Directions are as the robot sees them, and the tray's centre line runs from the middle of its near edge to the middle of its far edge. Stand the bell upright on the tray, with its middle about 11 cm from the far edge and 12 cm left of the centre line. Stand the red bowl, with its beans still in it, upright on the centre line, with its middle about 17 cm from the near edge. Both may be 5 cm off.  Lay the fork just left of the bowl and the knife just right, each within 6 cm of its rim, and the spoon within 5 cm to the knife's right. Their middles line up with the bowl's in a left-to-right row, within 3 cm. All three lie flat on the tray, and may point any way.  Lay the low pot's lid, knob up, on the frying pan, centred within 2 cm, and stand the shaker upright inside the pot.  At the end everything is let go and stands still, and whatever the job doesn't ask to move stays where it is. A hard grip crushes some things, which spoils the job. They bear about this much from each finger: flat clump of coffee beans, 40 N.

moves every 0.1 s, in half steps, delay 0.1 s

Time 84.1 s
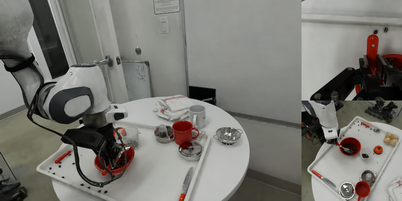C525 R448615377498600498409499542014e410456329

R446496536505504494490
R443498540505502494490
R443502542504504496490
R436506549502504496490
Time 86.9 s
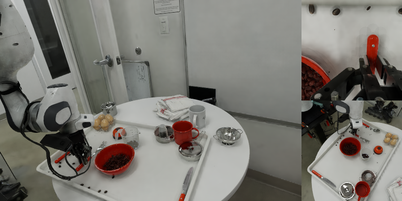C525 R410636406498600499411499545014e400473356

R507524511
R509518511
R509516511503502494490
R507514507
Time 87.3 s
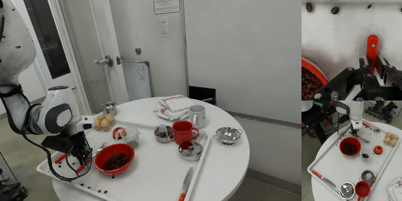C525 R411638407499600499411499545014e399475358

R504510504
R500506502
hold
hold
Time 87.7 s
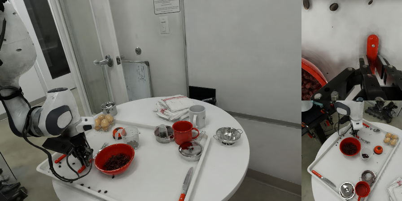C525 R411640408501600500411501545014e398476359

hold
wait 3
R500498498500500502514
R500498498500500502511
R500498498500500502511
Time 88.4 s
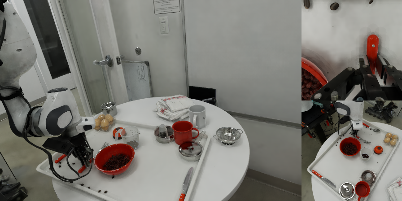C525 R411640408501600500411501545021e398476359

hold
R494470501
R487444505
R464432518500500502494
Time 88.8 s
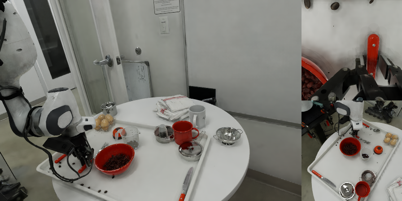C525 R412639409500600501411500546025e398475358

R441430523498500502494
R431438524
R418456527496504500500
R412470530
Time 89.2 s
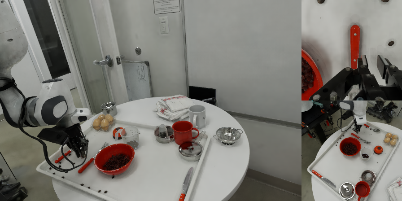C525 R404630414500600501411499545019e394471356

R414480530
R418488535
R427492536
R438494535498504500500
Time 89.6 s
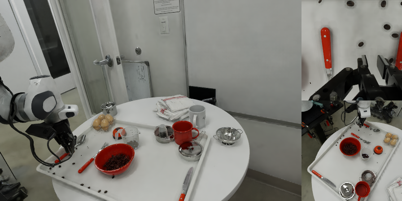C525 R391628420500600501411499546019e387469357

R448498530
R457502525496506500500
R465506520496504500500
R470508519
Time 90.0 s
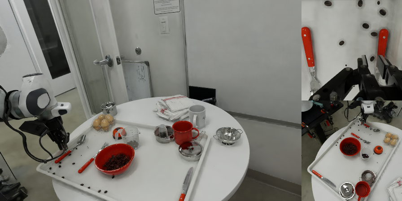C525 R384627424500600501412499547019e383470357

R474508515
R478508514
R479508512
R479508512
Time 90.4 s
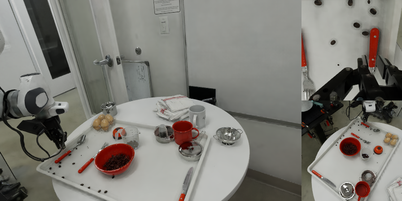C525 R381627426500600501412499547019e381470358

R479508510
R483508508
R487506505
R494506501
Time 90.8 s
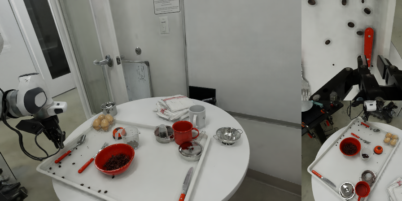C525 R379627427500600501412499547019e380471359

R496506500
R496506500
R496506500
R496506502
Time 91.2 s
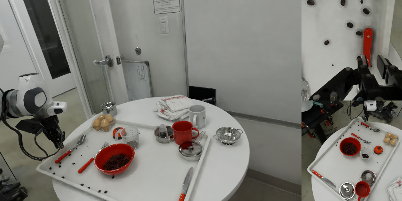C525 R378627427499600500412499547019e380471359

R498504502
hold
hold
hold
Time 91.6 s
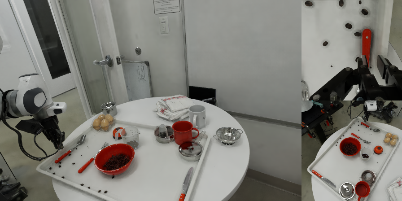C525 R378628427500600500412500548019e379472360

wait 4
R502518500500500500508
R504532500500498500508
R506542503500498500505
R506536505
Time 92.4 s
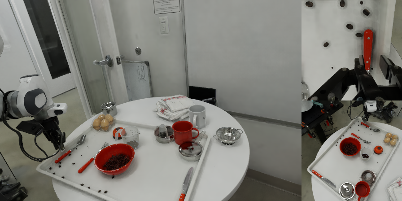C525 R378631427500600498412501548028e379473361

R505534509
R505530511
R503526510504496500500
R503526510506496501500
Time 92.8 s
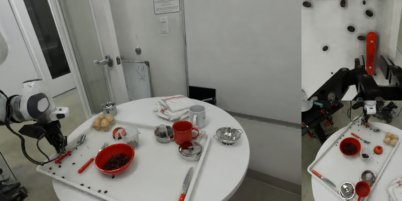C525 R379635426500600497412501548028e379476363

R503524510506496501500
R503524508506496501500
R503522508
R503516508
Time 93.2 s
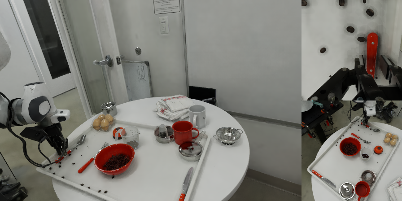C525 R379638427500600498412501548028e379479364

R503512508
R503506508
R503504508
R503502506
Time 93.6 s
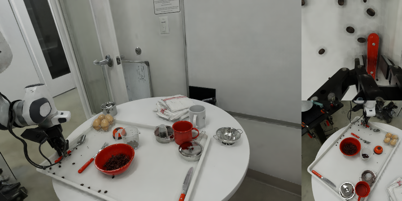C525 R379639427500600498412501548028e379480365

R503502506
R504504504
hold
hold
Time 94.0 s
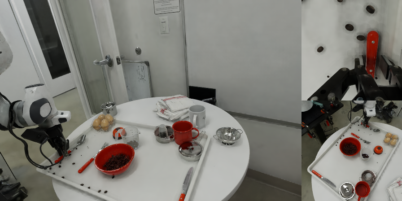C525 R379639428500600500412500547027e379480365

hold
hold
hold
R496498498
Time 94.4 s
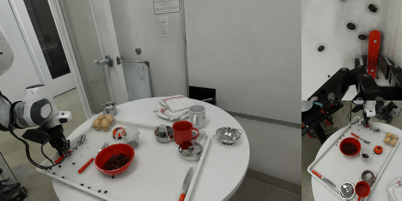C525 R379640428500600500411500547027e380480365

R496498498
R496498498
R496498498
R496498498500502500472
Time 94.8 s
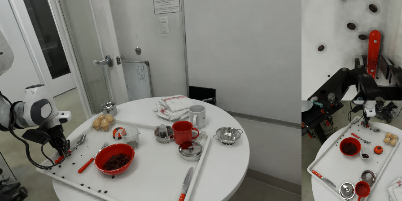C525 R379640428500600500411500546027e380480365

R498496498498502500472
R498498498498502500476
R500498498498502500484
R500498498498502500486
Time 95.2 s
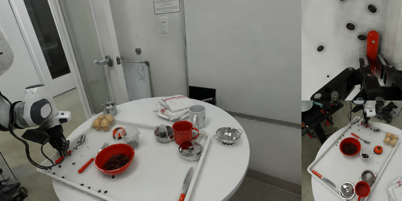C525 R379640428500600500411500546014e380480365

R500498498498502500486
R500478498498500500486
R500460498
R500440498
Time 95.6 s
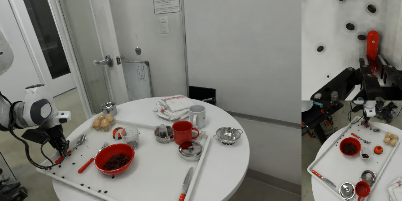C525 R379639428500600500411500546014e380479365

R500428496
R501442492
R499460488
R499478488
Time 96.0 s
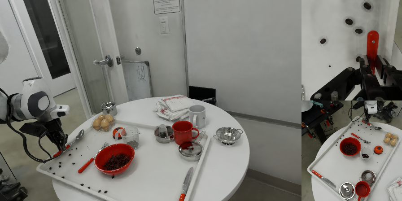C525 R379631429500600500411500546014e380475362

R499490488
R499494490
R501494492
R501494494
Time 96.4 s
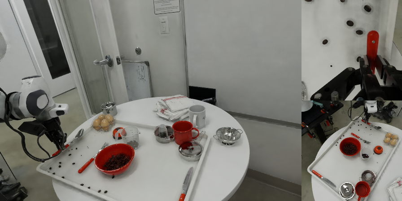C525 R379631428500600500411500546014e380474361

R500494498
R500494498
hold
hold
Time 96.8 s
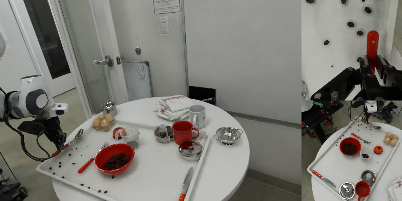C525 R379630428500600499411500546014e380473360

hold
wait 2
R524492485
R546484469
R550480465
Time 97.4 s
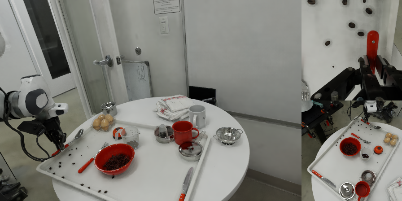C525 R381629426500600499412501547014e381472359

R561472459
R563468455
R566464449
R551470459
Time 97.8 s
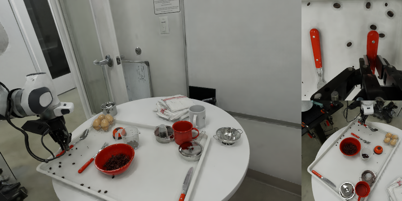C525 R391626419500600497412501547014e385468356

R553470460506498501490
R557472458506498501490
R566470453506498501490
R552476464506498499490
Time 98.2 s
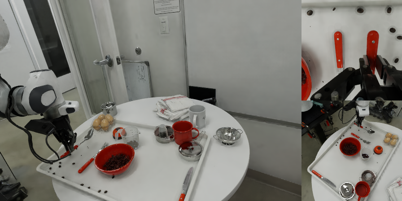C525 R400622412500600497412501547014e389464351

R556478464506496499490
R560480465506496499490
R571482460504496500490
R560486469
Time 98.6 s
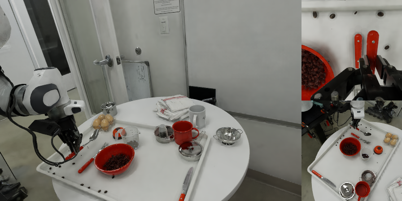C525 R409620405500600497412501547014e394461346

R566488469
R566492467506498499490
R575494464506498499490
R559494473506498499490
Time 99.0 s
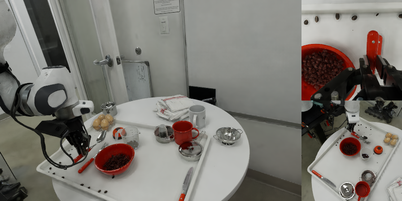C525 R419619399499600497412501547014e398459343

R566494471506496499490
R568494471506496499490
R578496467504496498490
R563496475504498498490
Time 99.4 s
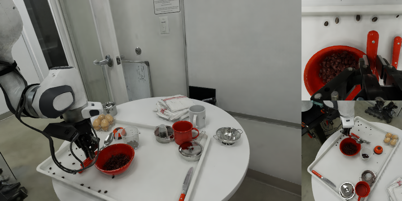C525 R429619393499600498412500547014e403459340

R567498473504498498490
R569500474504498498490
R580502469504496498490
R567502477504496498490
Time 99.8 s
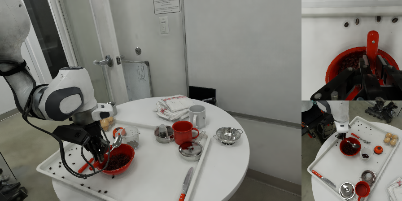C525 R439619387499600498412500547014e407458337

R573506478504496496490
R576510483504498496490
R587516482504498496490
R574518488
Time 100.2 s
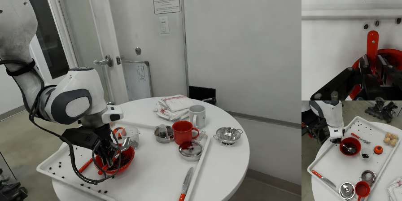C525 R448618381499600498412500547014e411459334

R580526485
R584530485
R595534483
R580532489
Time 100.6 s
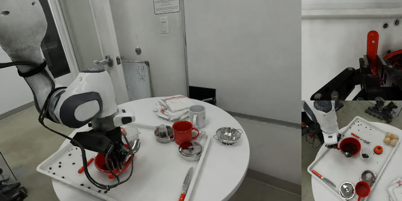C525 R458620376500600499412500547014e416461332

R582542487
R580550489
R576552490
R567560494
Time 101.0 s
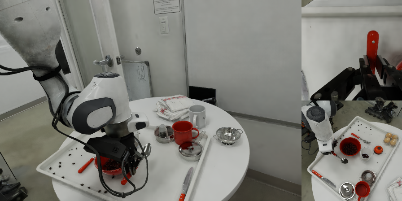C525 R468624372500600499412500547014e422465331

R554564500
R544564505
R535552512
R529548513504496496490
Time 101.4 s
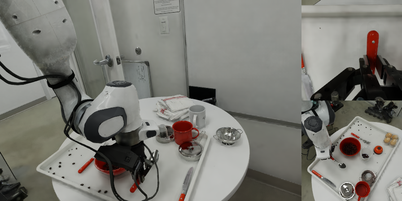C525 R473630370499600498412500547014e428470331

R525544513504496496490
R523540513504496496490
R521540512
R519538512
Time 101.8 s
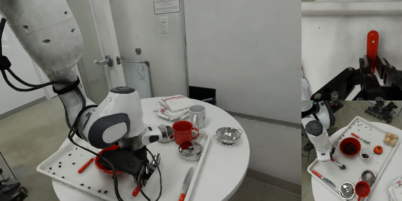C525 R474634370498600498411499546014e430473333

R519538512
R519538512
R519532512
R519526512
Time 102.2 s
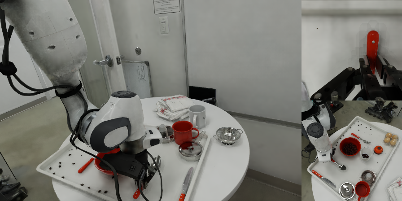C525 R473637370498600499411499546014e431475334

R519522512
R519518510
R515516508
R512512503
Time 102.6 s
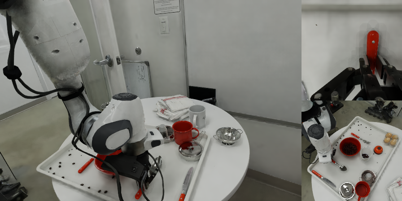C525 R475639371499600500411500545014e432477334

R506506501
R504502498
hold
hold
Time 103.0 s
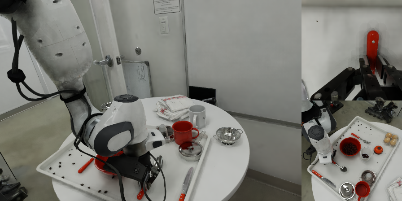C525 R476640372500600500411500545014e433478335

hold
R500500498498500500514
R498500498498500500512
R498500498498500500512
R498498500500500500505
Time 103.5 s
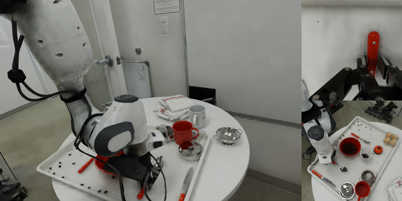C525 R476640371500600500411500545026e433478335

R504468500
R508440497
R532430482497500494530
R550428463491500489530
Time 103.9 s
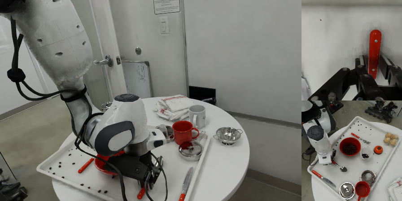C525 R479637372502600501411501545029e432477334

R556436448487500486526
R557452442486500484518
R559466442486502482510
R558474446488504483500
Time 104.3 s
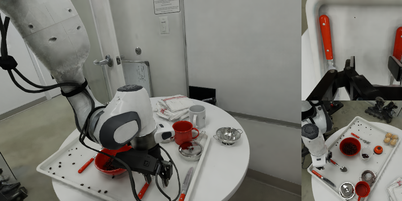C525 R490631364511599495411512543056e429474334

R566482451490504481500
R567488457492504483500
R563494463492504483500
R554500470494504485500
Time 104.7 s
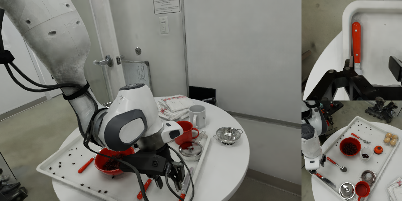C525 R501628356520598490412522543056e428474337

R543504477493504487500
R534506484495504489500
R528504487497504492500
R523504489499504494500
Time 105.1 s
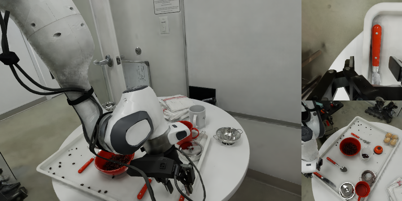C525 R507628352525596487414528542056e428476339

R521502490499504494500
R519502490498504496500
R517502490498504496500
R515502492498504496500
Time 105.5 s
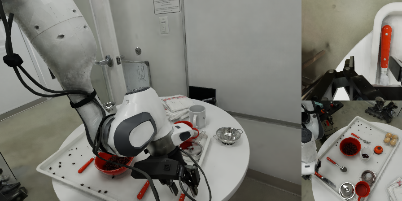C525 R510628351527595486414531541056e428478340

R511502493498504496500
R506502497
hold
hold
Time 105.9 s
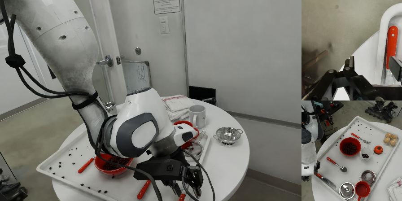C525 R512628350529595485415532541056e429479341

hold
hold
hold
hold
